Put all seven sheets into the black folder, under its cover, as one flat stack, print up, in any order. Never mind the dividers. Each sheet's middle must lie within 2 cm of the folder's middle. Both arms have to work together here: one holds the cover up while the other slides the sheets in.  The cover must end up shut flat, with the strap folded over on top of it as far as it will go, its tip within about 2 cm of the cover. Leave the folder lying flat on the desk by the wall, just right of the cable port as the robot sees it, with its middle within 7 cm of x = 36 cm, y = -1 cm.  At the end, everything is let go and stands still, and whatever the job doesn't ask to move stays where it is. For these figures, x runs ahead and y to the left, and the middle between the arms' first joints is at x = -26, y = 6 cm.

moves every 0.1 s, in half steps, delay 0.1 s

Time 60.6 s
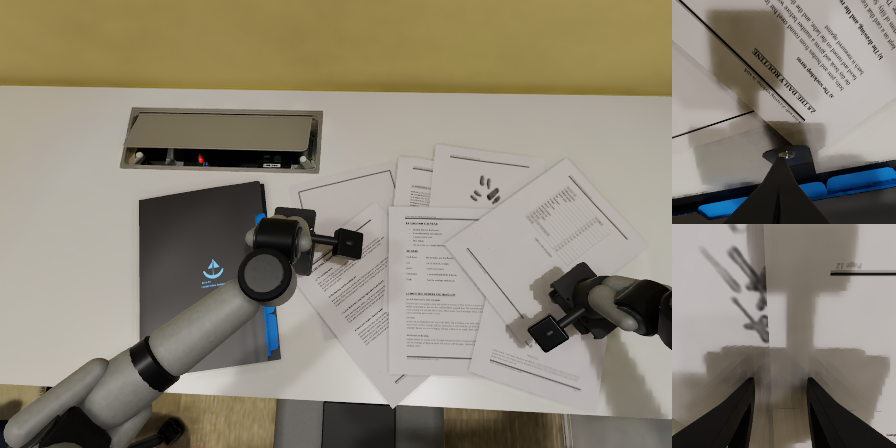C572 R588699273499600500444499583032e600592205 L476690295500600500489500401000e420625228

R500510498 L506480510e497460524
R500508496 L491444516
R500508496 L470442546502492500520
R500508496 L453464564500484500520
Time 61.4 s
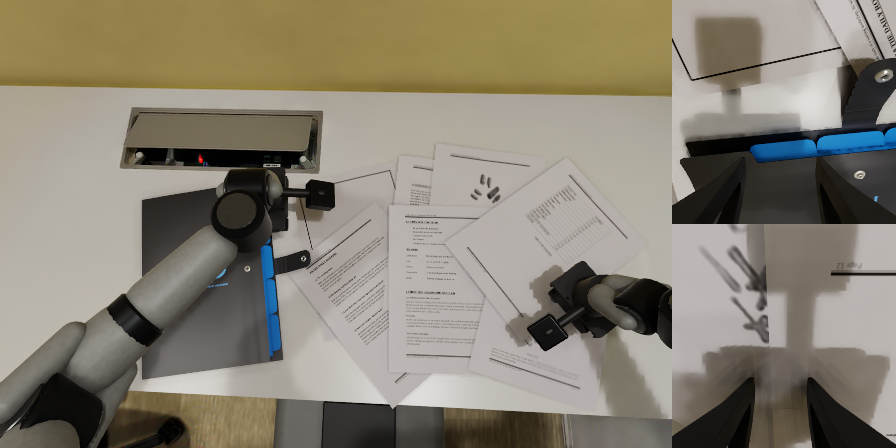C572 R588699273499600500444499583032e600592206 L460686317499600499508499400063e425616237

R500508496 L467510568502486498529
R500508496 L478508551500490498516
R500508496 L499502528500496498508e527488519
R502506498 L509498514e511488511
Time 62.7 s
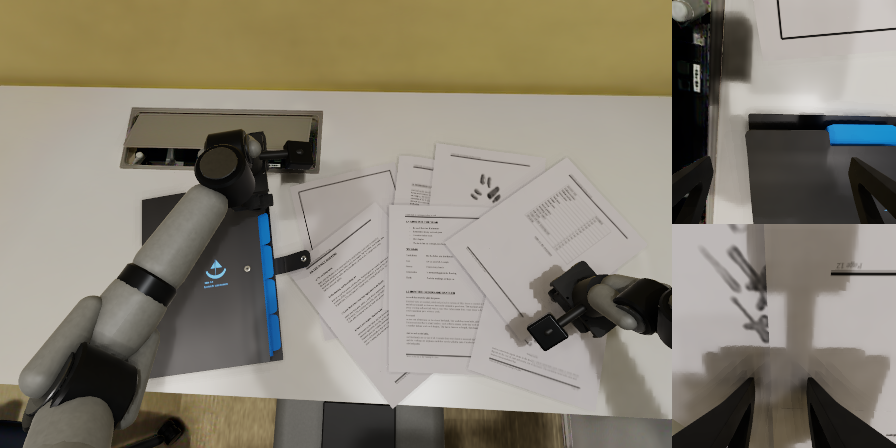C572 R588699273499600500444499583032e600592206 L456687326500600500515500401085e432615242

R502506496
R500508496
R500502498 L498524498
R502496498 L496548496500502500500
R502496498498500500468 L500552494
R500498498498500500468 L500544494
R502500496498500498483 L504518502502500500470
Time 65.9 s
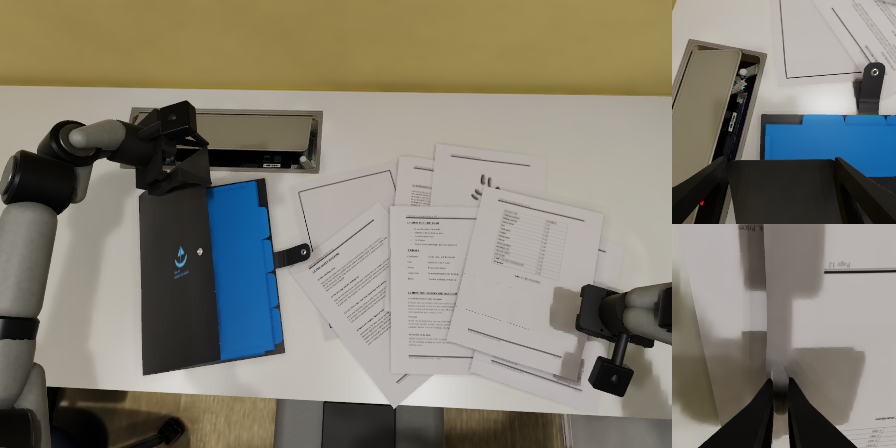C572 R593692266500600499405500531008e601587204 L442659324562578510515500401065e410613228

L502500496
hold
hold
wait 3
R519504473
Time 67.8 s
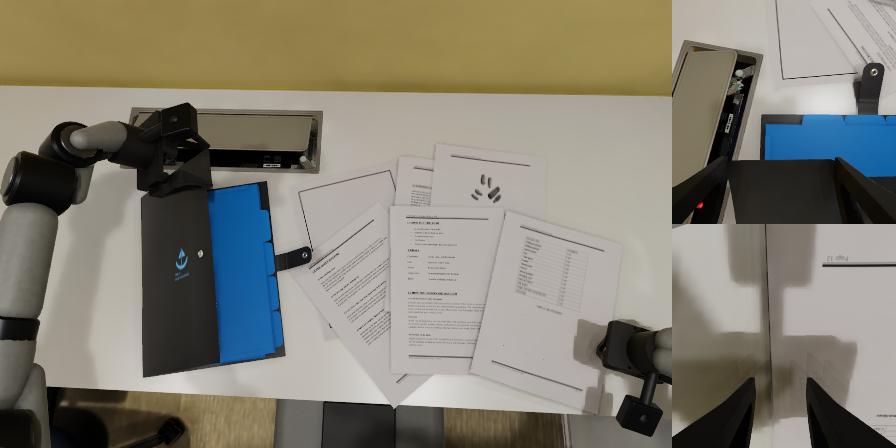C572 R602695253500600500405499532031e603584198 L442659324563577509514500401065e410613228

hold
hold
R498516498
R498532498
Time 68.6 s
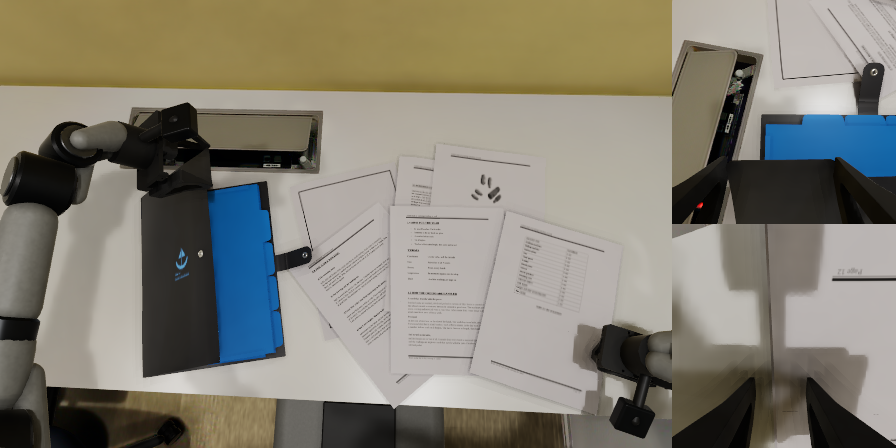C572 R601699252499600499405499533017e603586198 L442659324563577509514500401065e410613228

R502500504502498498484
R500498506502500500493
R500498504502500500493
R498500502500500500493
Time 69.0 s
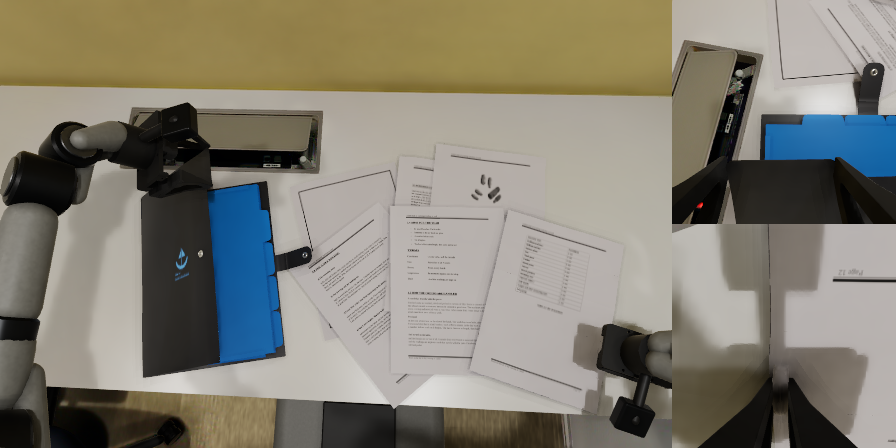C572 R602699252499600500405499533008e603585198 L442659324563577509514500401065e410613228

R498480502
R498460500
R467456518500488500493
R437464531502476498493
R402480541500468502493
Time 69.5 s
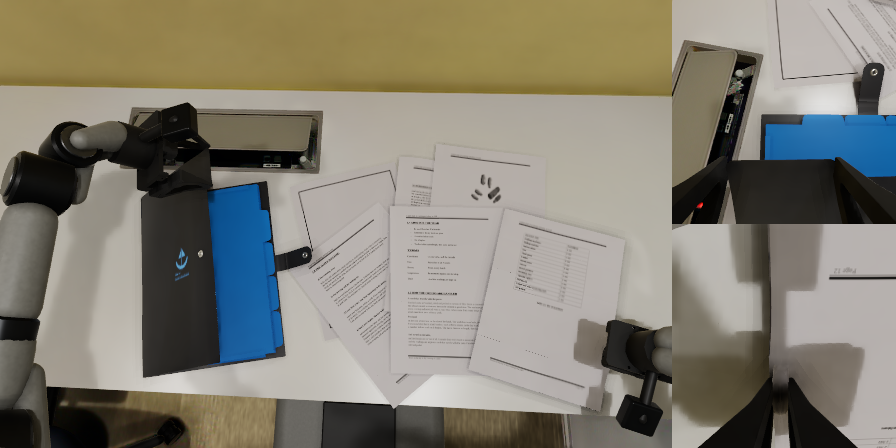C572 R594693256500600500403500523008e602584200 L442659324563577509514500401065e410613228

R392492543498466502493
R414496540500472500493
R430492533502476500493
R465494518502486500493
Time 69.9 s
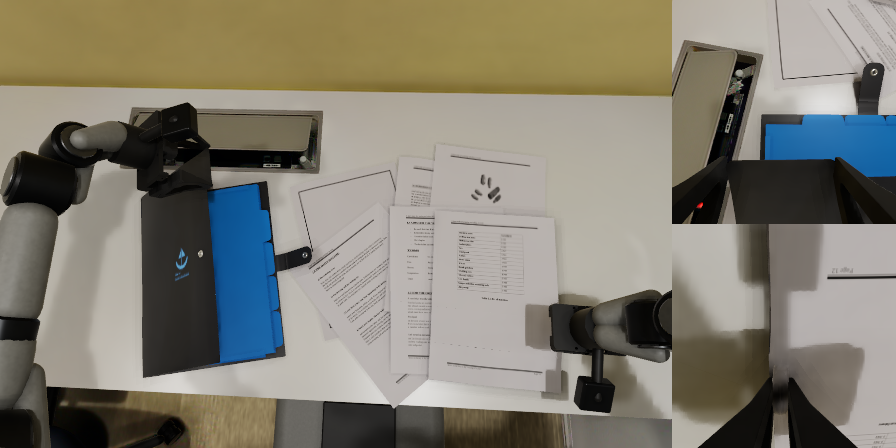C572 R578692263499600500400499506008e601587204 L442659324563577509514500401065e410613228

R490494508
R502496500
R502496498
R502496500
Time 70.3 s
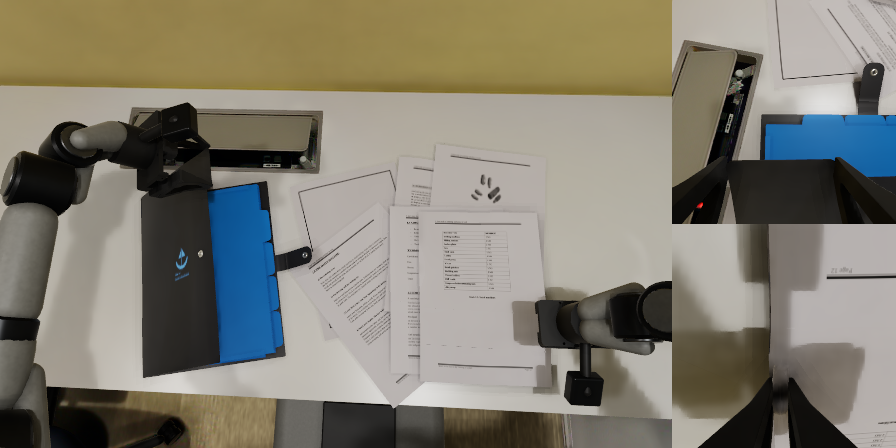C572 R577692263499600500400499505008e600588205 L442659324563577509514500401065e410613228

R500496502
hold
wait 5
R474504507
R449506517
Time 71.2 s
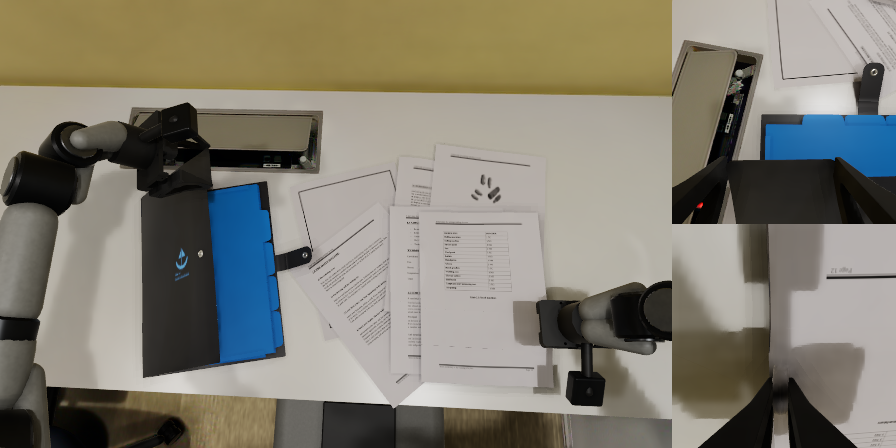C572 R578692263500600500400500504008e600589206 L442659324563577509514500401065e410613228

R429506523
R429508521
R461514512
R484520505
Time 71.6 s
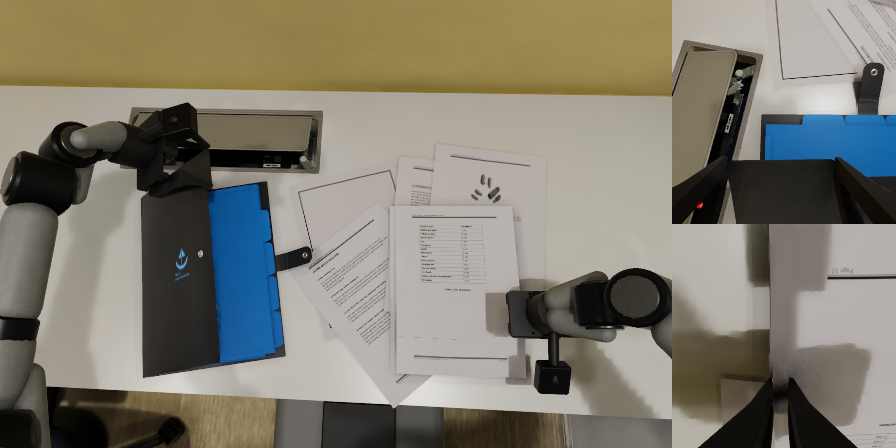C572 R565693268499600501400499503008e598592209 L442659324563577509514500401065e410613228

R500518498
R506516496
R506512498498502498525
R504510498498502498525
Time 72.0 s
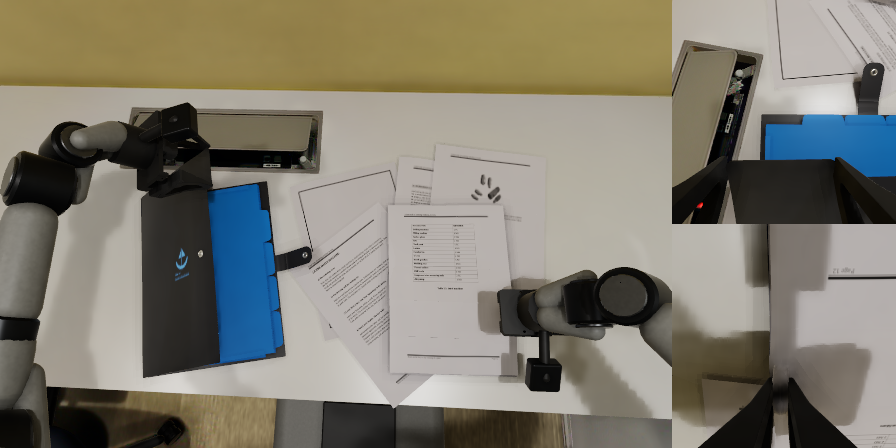C572 R565694268499600501400499503013e598593210 L442659324563577509514500401065e410613228

R502508498498502500519
R504508498
R504506498
R500504498
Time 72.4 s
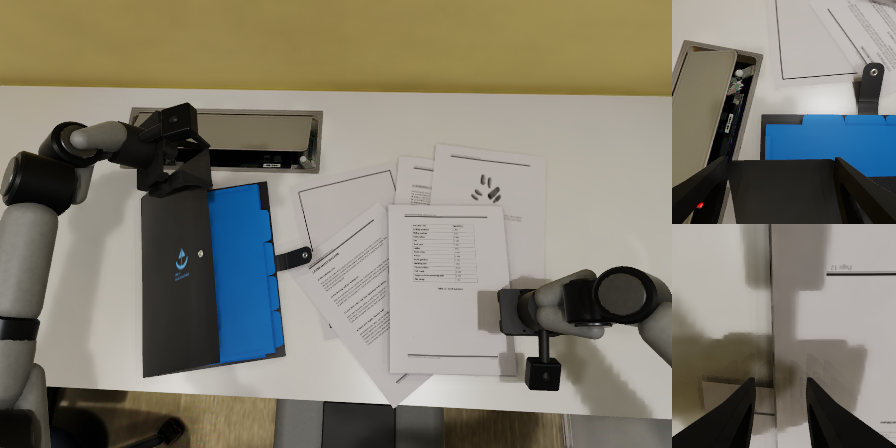C572 R565695268499600500400499503031e598593210 L442659324563577509514500401065e410613228

hold
R494484498
R488466499
R436470495
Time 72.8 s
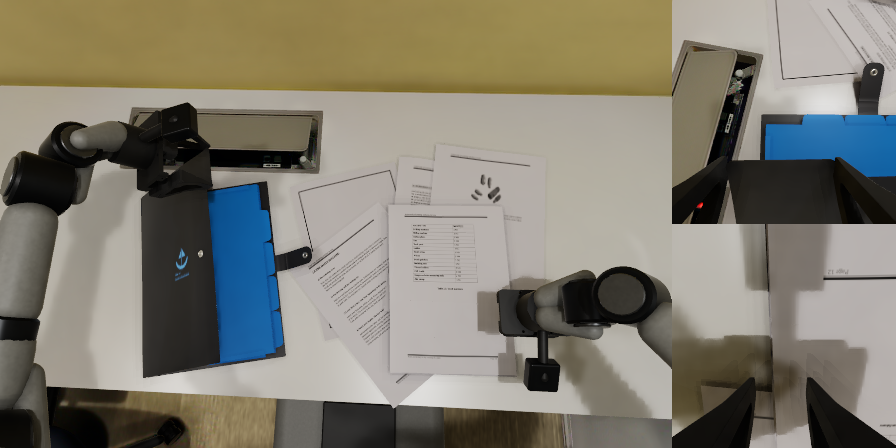C572 R564694267499600499400499504031e597594211 L442659324563577509514500401065e410613228

R388482493
R353492485
R351494485
R361492491
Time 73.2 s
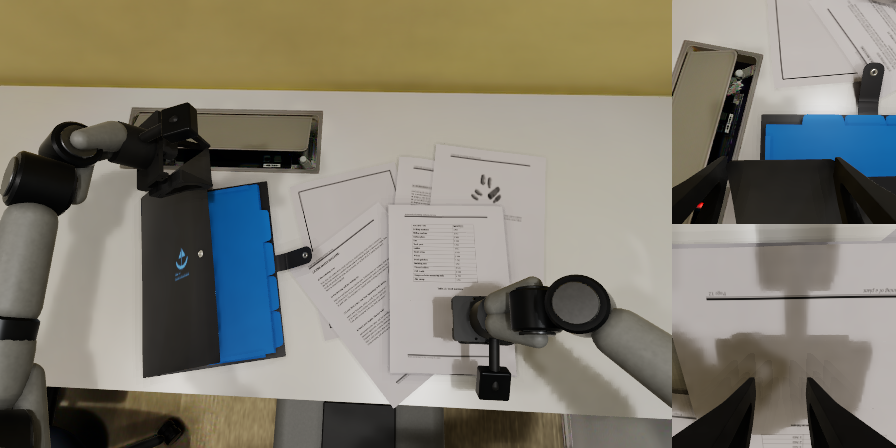C572 R537692264501600499400501505031e593597216 L442659324563577509514500401065e410613228

R357492489
R379494486
R403496487
R451514490
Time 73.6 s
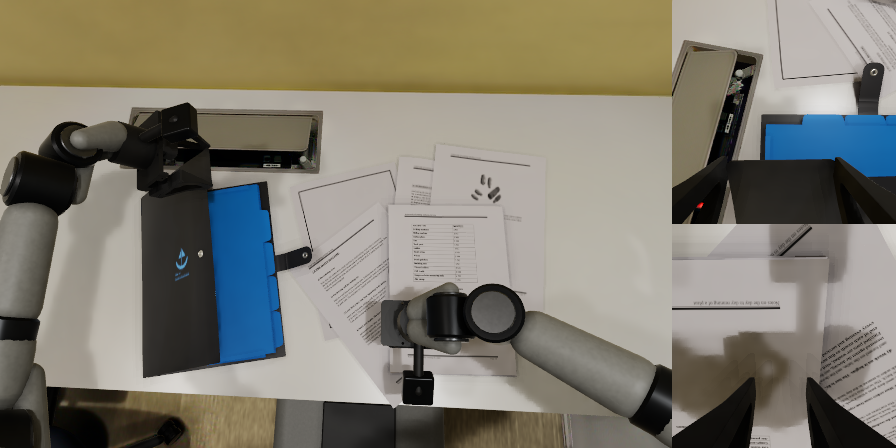C572 R516691262499600500400499504031e587604222 L442659324563577509514500401065e410613228

R482530493
R500542496
R504544498
R498524498
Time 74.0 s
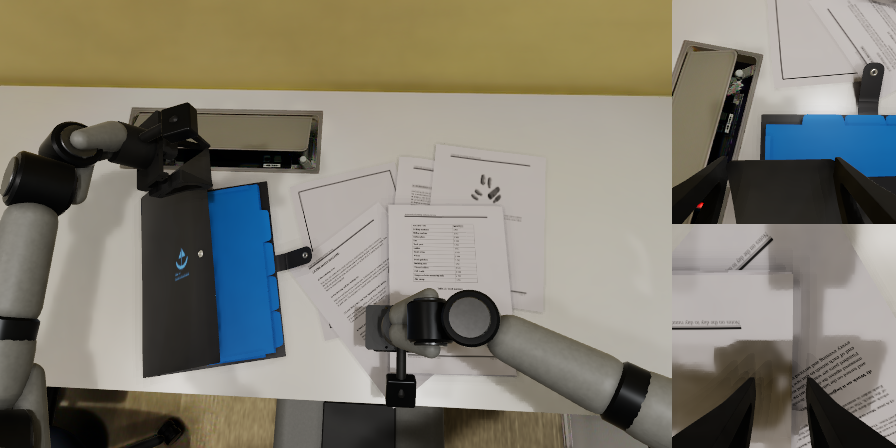C572 R515698262500600500400500504031e585607223 L442659324563577509514500401065e410613228

R494506496
R496500496500500502469
R498500496500500500469
R498500496500500500484
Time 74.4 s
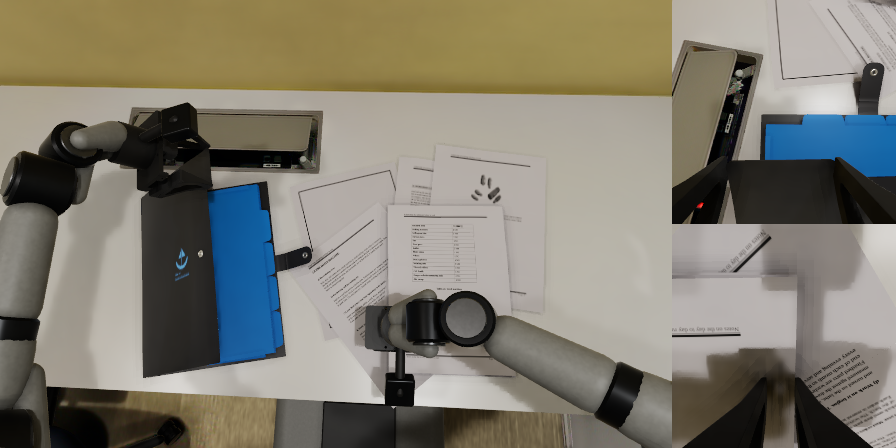C572 R515698262500600500400500504008e585609223 L442659324563577509514500401065e410613228

R498502496500500500493
R500502498500500500493
R500500498500500500493
R500486498
R500472500
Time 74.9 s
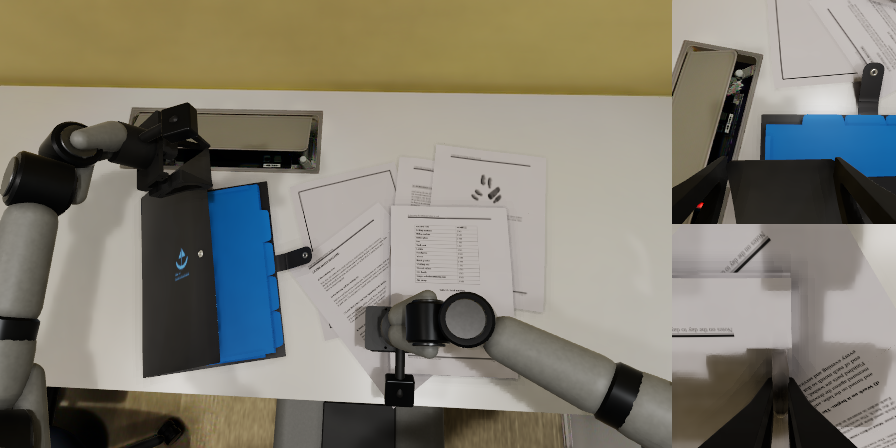C572 R515698261500600500400500504008e585608223 L442659324563577509514500401065e410613228

R482462509500494500493
R469458526504490500493
R442470535502482500493
R424482544502476500493
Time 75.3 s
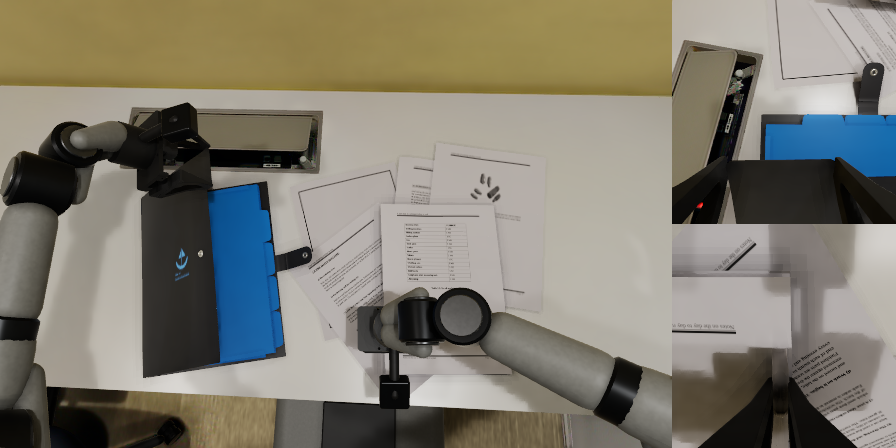C572 R509693263500600499400500497008e581608226 L442659324563577509514500401065e410613228

R430488541502480502493
R443486531502484502493
R473490521502492500493
R495492514
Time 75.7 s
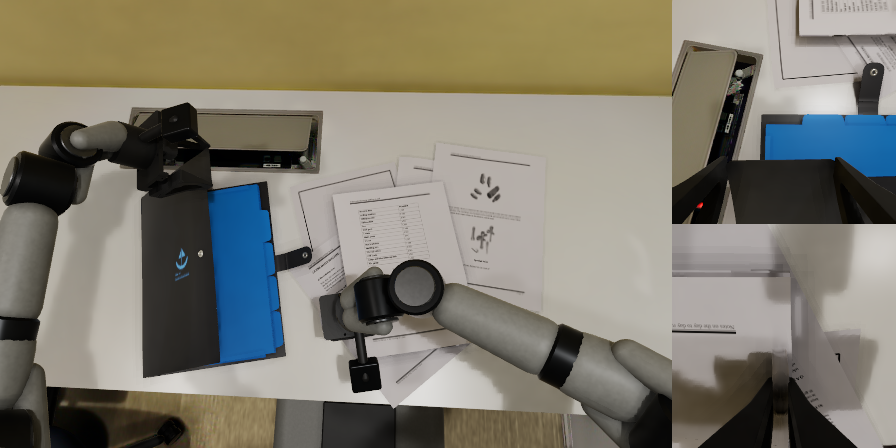C572 R497692267499600499401499485008e573611232 L442659324563577509514500401065e410613228

R504492510
R504492510
R504494510
R504494510
R502494508
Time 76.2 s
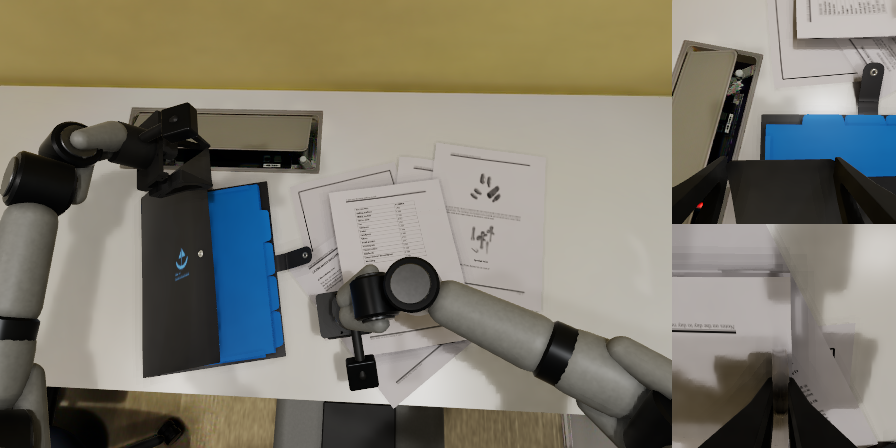C572 R497692268499600499401499485008e572611233 L442659324563577509514500401065e410613228

R502496506
hold
hold
hold
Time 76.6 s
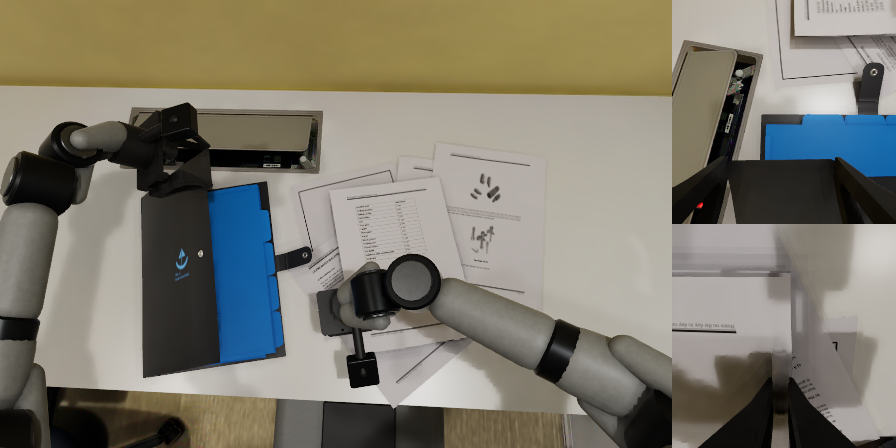C572 R498691269499600500401499485008e572610233 L442659324563577509514500401065e410613228

hold
R492476508500500506493
R485450517498500510493
R477422529499500516493
R467406530499498518493
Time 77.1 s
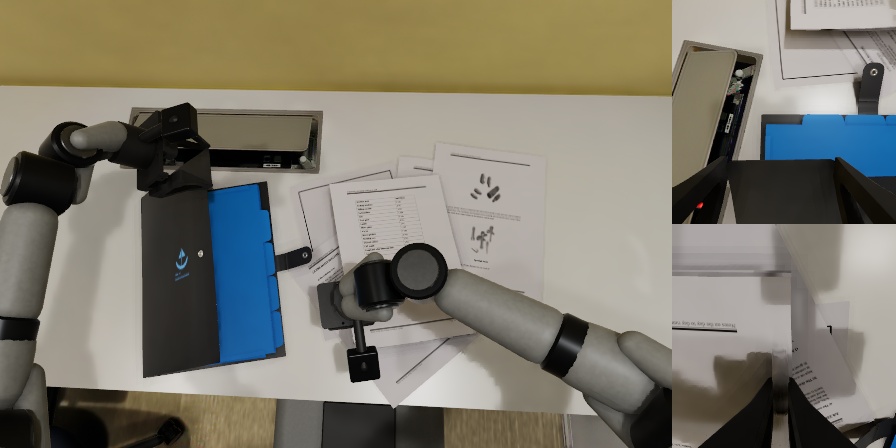C572 R496683272494600498401494487008e573607234 L442659324563577509514500401065e410613228

R455410522499498522493
R443420517499498526493
R416456498498498532493
R395486487496498536493
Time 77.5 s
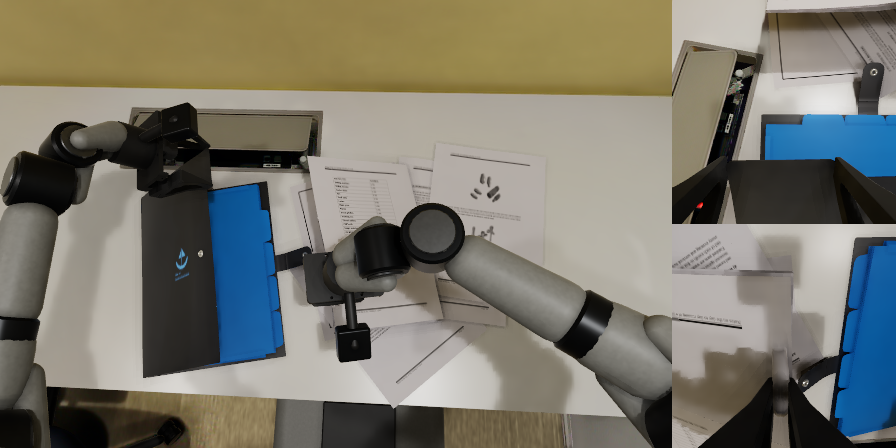C572 R486668277477597497404477487008e571604236 L442659324563577509514500401065e410613228

R395526477495498524493
R407556479496500510493
R415570480
R415572476
